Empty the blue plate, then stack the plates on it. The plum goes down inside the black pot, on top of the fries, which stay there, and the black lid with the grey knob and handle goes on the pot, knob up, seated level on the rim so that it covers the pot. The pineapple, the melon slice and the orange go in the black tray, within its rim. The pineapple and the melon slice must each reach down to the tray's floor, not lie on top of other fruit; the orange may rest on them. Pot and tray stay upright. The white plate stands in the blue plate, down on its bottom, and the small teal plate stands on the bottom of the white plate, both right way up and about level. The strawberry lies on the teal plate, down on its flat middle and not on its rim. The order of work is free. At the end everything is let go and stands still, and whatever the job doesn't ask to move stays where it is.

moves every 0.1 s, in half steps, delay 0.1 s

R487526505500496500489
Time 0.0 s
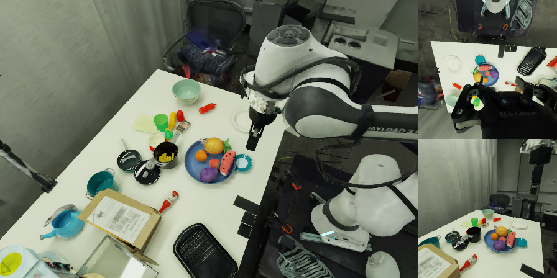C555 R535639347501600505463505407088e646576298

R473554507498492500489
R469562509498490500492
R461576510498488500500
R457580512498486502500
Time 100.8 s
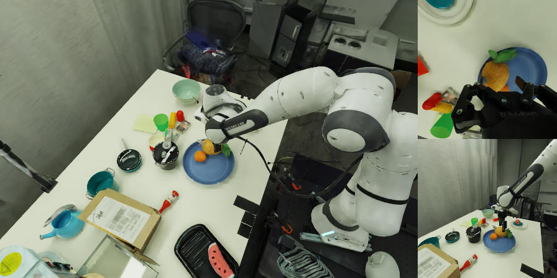C555 R506720393502600499523498403088e583589333

R488554517
R490538515
R488526515
R488516515
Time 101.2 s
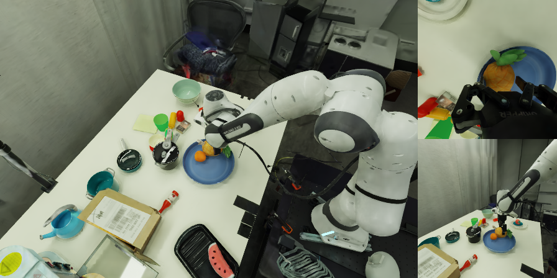C555 R506726393502600499523499403088e581591335

R488512515
R488512515502496504460
R488512515502496504460
R491512513502498502460
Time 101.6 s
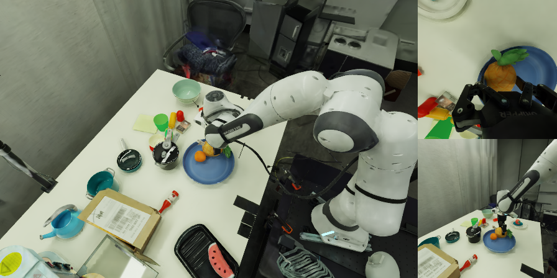C555 R506726393501600499524499403082e580591335

R495514512502498502460
R495512512502500500460
R495512510502500500460
R497512508
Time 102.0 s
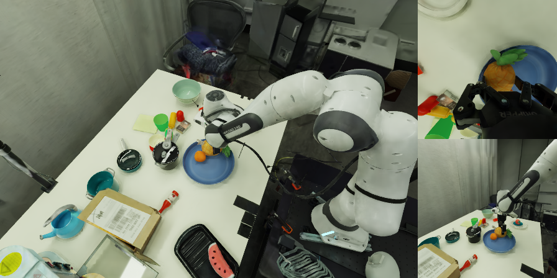C555 R505726394500600500524500403079e581591335

R497512508
R497512508
R497512508
R497484508
R497454508
R498410504500506500490
R500370498498512498490
R504348464496522496490
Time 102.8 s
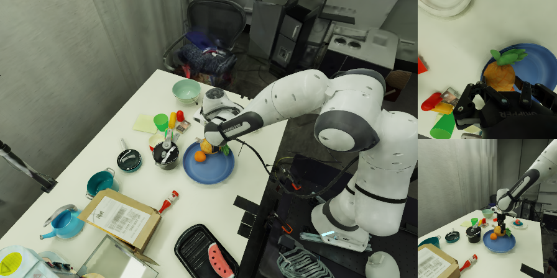C555 R503722395499600500524500403079e582590334

R505344432496530496490
R506384406499530494490
R507426390499528494490
R512462385499528492490
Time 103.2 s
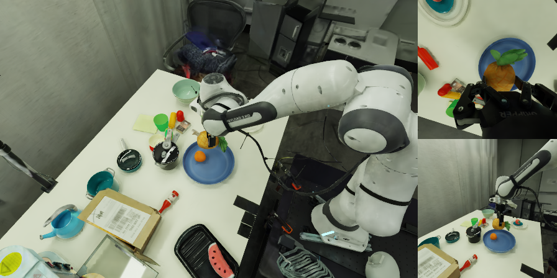C555 R500703388497600498513498401079e589584329

R519482411499522492490
R521488416499522492490
R519486415501522492490
R516484405501524494490
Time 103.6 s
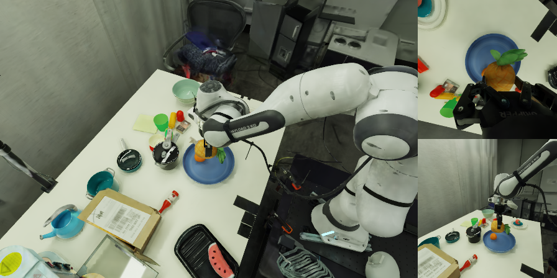C555 R498702375498600496503496400079e592581325

R516482421503520494490
R514482419502520496490
R513484417502522496490
R509484408502526496490
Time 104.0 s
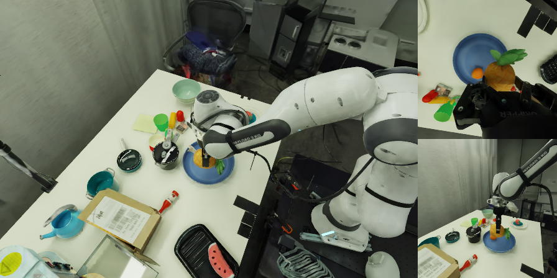C555 R497702363499600495495495400079e594580322

R510486425502522496490
R508486422504522498490
R508486420504522498490
R507486410504524498490
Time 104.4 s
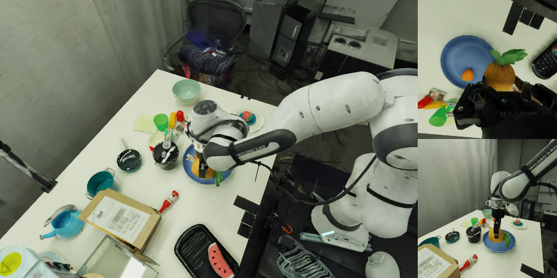C555 R496702351499600493486493401079e595579319

R509486429504520498490
R510486427504520498490
R508486424504522500490
R507486414502526500490
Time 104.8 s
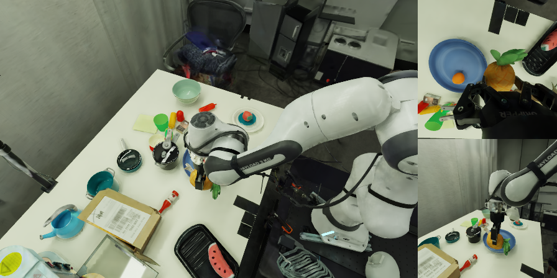C555 R494702339499600493477493403079e596578316

R509486429502520500490
R510486425502522498490
R508488420502524500490
R505488410502526500490
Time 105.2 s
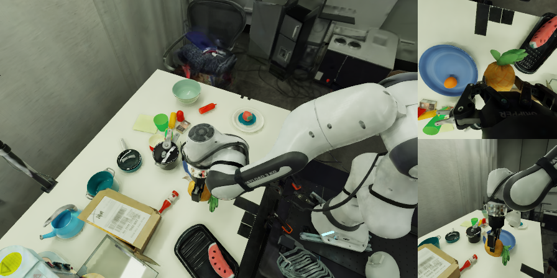C555 R492701327498600492469492405079e597578314

R508488426502520500490
R508488424502522500490
R506488422502524500490
R505488414502526500490
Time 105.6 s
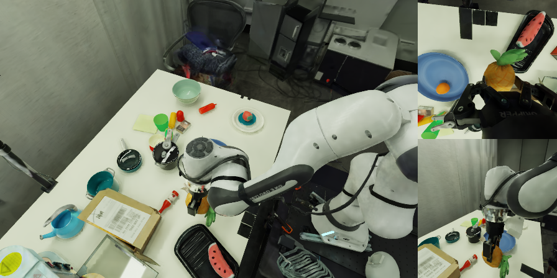C555 R491701315497600492461491408079e597578312

R507488428502520500490
R506490426502522500490
R504492426502524498490
R501492416502526498490
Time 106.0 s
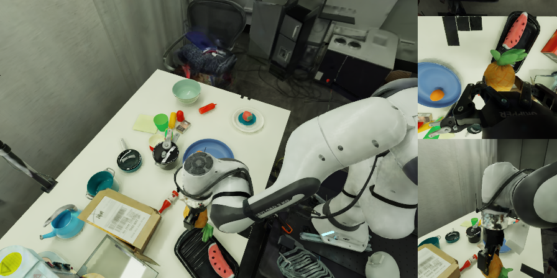C555 R489701303496600491453490412079e597578310

R501494432502520498490
R497510433504520500490
R493526435504524500490
R491542429504526500490
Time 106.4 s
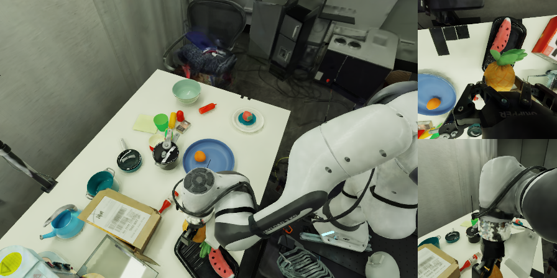C555 R489701292495599490446489417079e596578308

R494536445504520498490
R496552463504520498490
R496564481504522498490
R495572489504522500490
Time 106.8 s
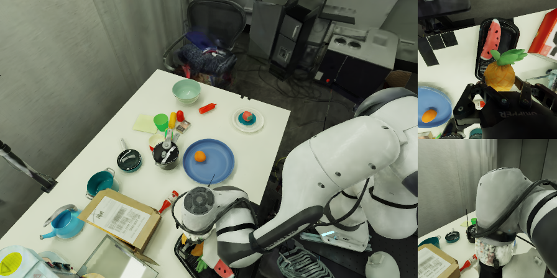C555 R488708283494599490438488422079e591580306

R499568492504520500490
R503562494504514498490
R506550497504510498490
R506538501504506498490
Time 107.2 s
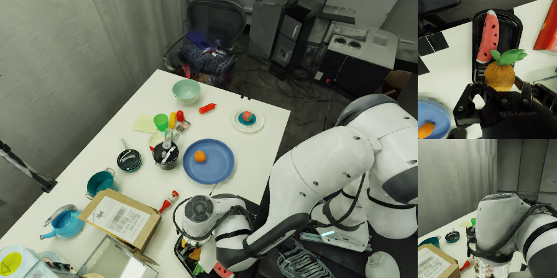C555 R487719282493599490433488427079e585584306

R506528501506506501490
R506522503506506501490
R506518503506506501490
R508518503506504499490
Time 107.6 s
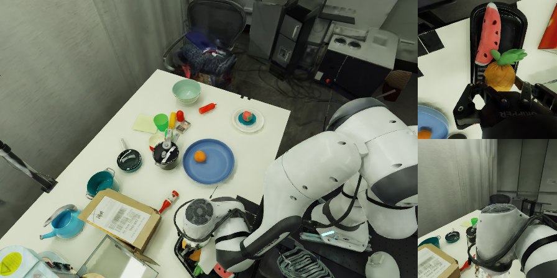C555 R487724282493599490432488428079e581586305

R508518503506504499490
R508518503506504499490
R506512503506504499490
R506508505506504499490
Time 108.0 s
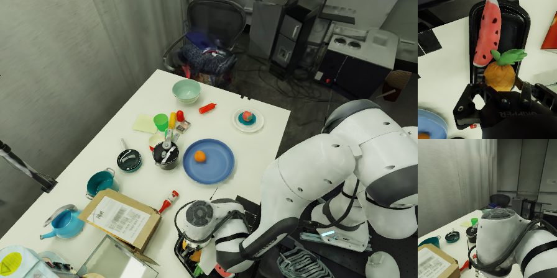C555 R487726281493599490432488428079e580587305

R506504505506504499490
R506504505506504499490
R506504505506504499490
R506504505506504499490
R506504505
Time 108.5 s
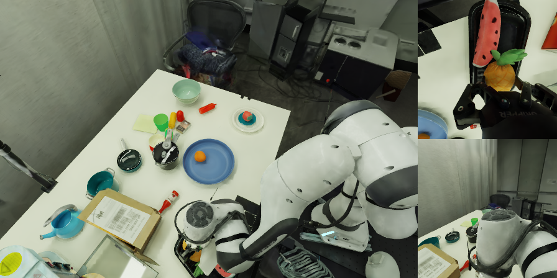C555 R487727281493599491432488428079e579587305

R506504505
R505504507
R506504505
R506504505502502498514
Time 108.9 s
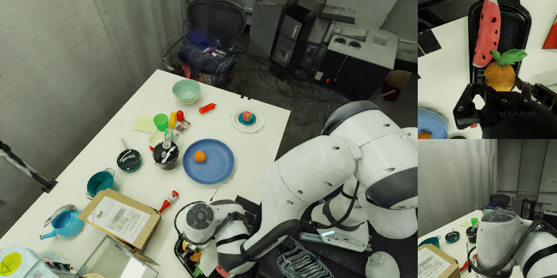C555 R487727281493599492431489428079e579587304

R506504505502502498510
R506504505502502498510
R506504505
R504500500
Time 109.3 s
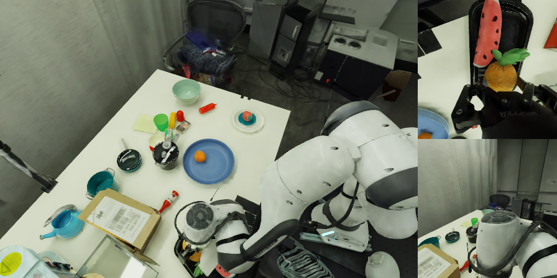C555 R487728282493599492431490428088e579587304

R502496498
R502494498
R502494500
R502494502
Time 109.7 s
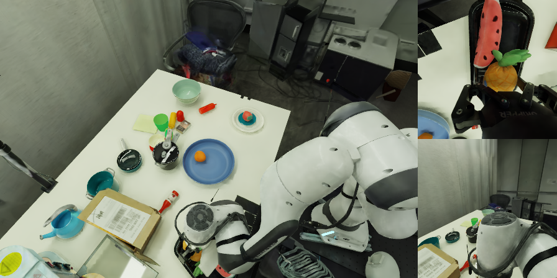C555 R487728282493600493431490429088e579587304

R502494502
R502494502
R502472500
R502450500
R504418502
R508392505
R510380535500494498484
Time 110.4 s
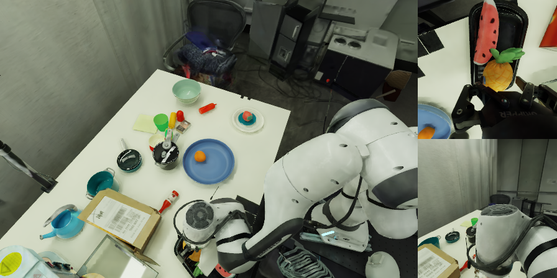C555 R486721282492599493431489429088e583585305

R512376564500490496484
R513410590500482496487
R512446602499478494500
R512476600497476494500
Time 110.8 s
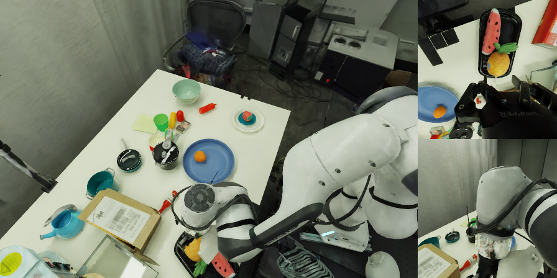C555 R487705291492600495433491426072e593580307

R511498567497480494500
R510504563497478494500
R507506565496476496500
R506506577496474496500
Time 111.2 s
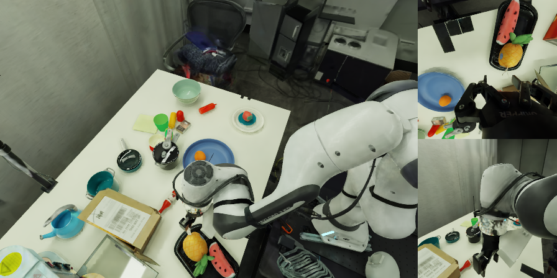C555 R488703304494600496440493421072e595579310

R505504565496480496500
R505504569496480496500
R503504571496476496500
R502504581496474496500
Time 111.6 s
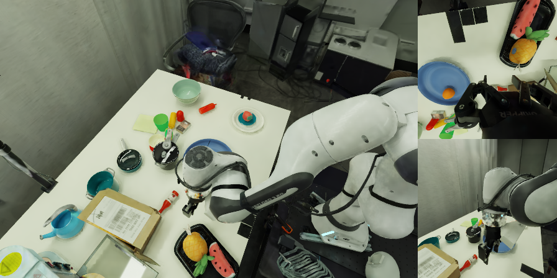C555 R489703316495600497447495416072e595579312

R497504564494478495500
R495506568494478495500
R493508570496476496500
R492510580496474496500
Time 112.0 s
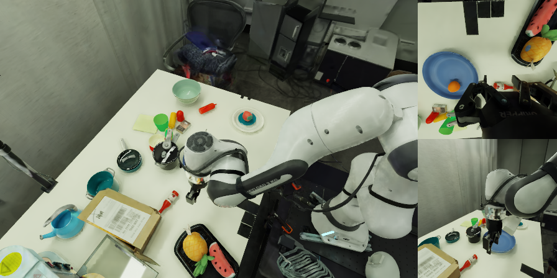C555 R490703328496600498455496411072e595579314

R491510565496480496500
R491510569496480496500
R490510575496476496500
R491510586496474496500
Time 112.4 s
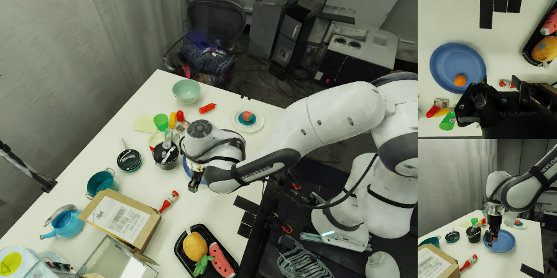C555 R490703339497600498462497407072e594579317

R491510569496478496500
R490512573496478496500
R490514577496476496500
R489516587498474496500
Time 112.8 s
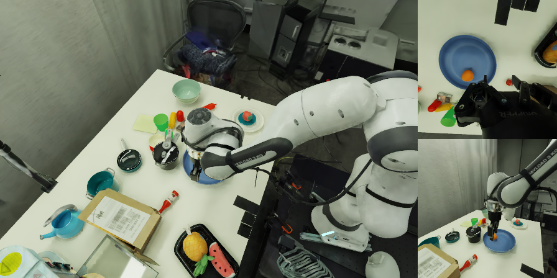C555 R491703351498600499470498404072e592581319

R489514571498478496500
R490520575498478496500
R490526577498476496500
R491530586498474496500
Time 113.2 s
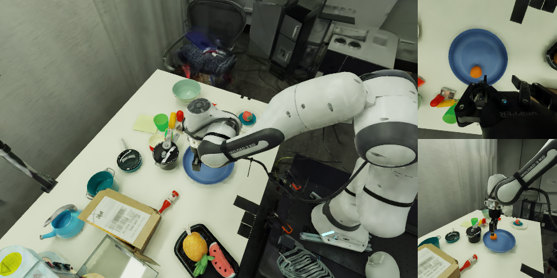C555 R491704362499600500479499402072e589582323

R490528573498476496500
R489530565498480498500
R488532555498482498500
R489532547498484498500
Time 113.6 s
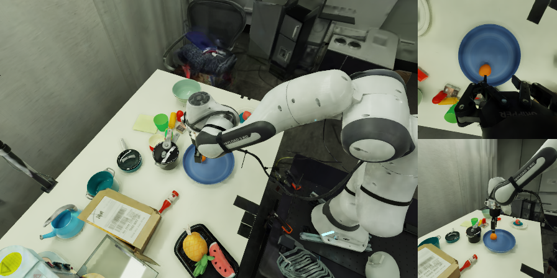C555 R491707373499600500486500401072e586585326

R488530543498484498500
R488528539498486500500
R487524533498488500500
R487522531498488500500
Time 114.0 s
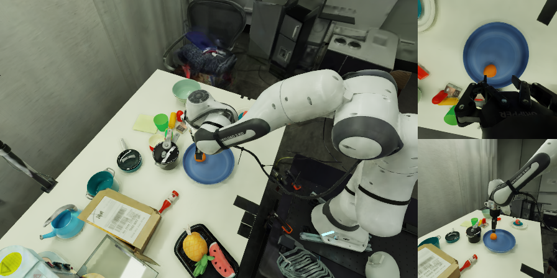C555 R491710378500600500491500400072e584587329

R487520529498488500500
R487520527498490500500
R487520527498490500500
R488518523498490502500
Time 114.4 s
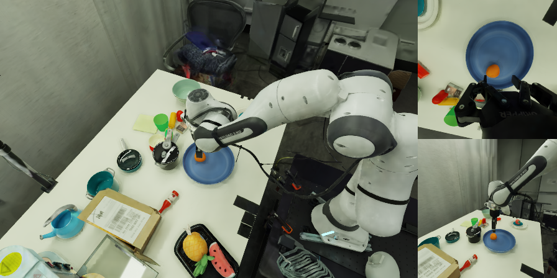C555 R491712380501600501493501400072e583588330

R488516519498492502500
R488514515498492502500
R487512511498492502500
R487512509498494502500
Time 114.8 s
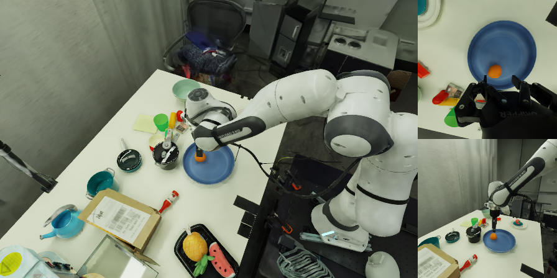C555 R491712382501600501494501400072e582589331

R487512509498494502500
R489510507
R489508505
R492504499
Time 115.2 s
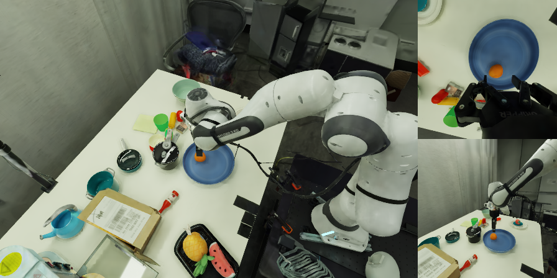C555 R491713383501600501496501400072e581590331

R494500495
R497498494
R498498496
hold
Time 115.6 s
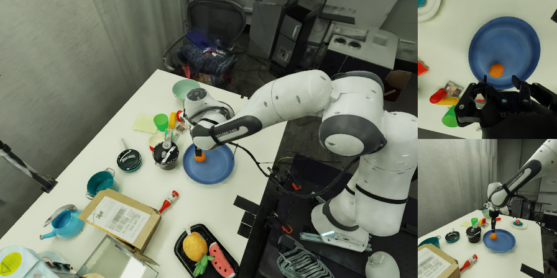C555 R490714383501600500497500400072e580590332

hold
hold
R502526498
R500552498
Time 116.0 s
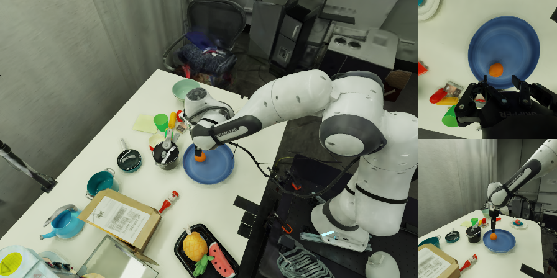C555 R489714383500600500496500400072e580591332

R502574496
R502588496
R504582496
R502570496
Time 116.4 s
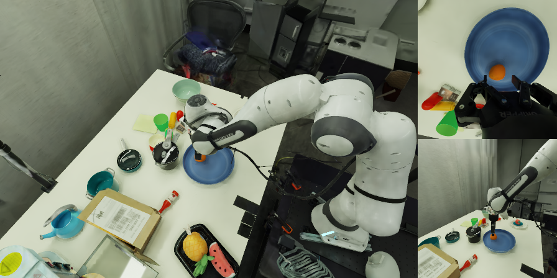C555 R489723383500600500496500400072e577594334

R502550498
R502536498
R500520498
R500508498
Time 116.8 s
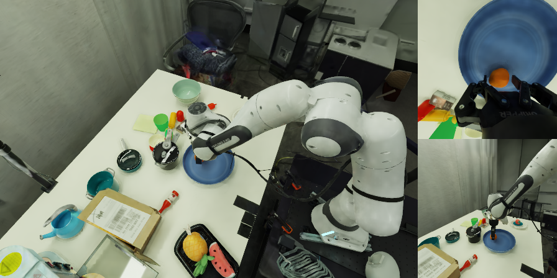C555 R489731383500600500496500400072e574597335

hold
hold
R500502500500500500460
R500502500500500500460
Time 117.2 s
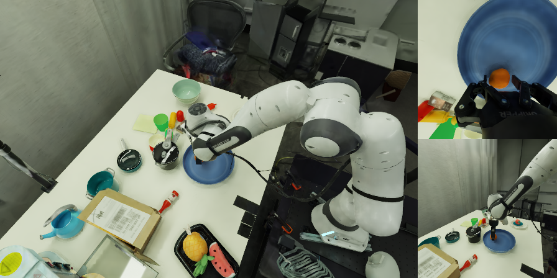C555 R489732383500600500496500400070e573598336

R500502500500500500460
R500502500500500500460
R500502498500500500460
R502502498500500500460
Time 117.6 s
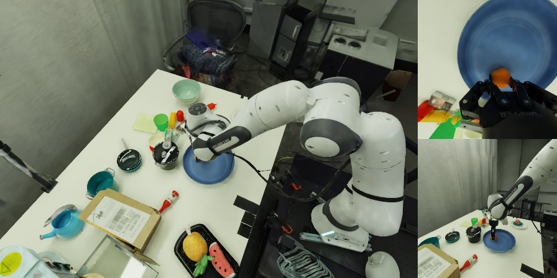C555 R489732383500600500496500400046e573598336

R502502498500500500460
R502502498500500500460
R502502498
R502502498
R502502498
R502502498
R502474498
R502446500
R503404494500496500490
